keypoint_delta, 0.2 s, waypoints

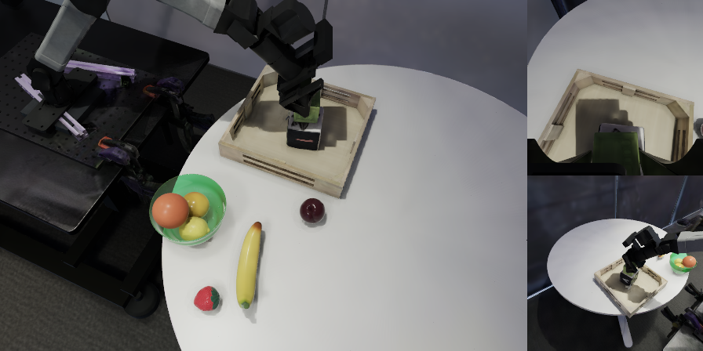R 90 649 597, 68 73 -6, -9 0 -100, 63. Camera 770, 0 85 53, 100 0 0

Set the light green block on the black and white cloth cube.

R490468501507494509504494489
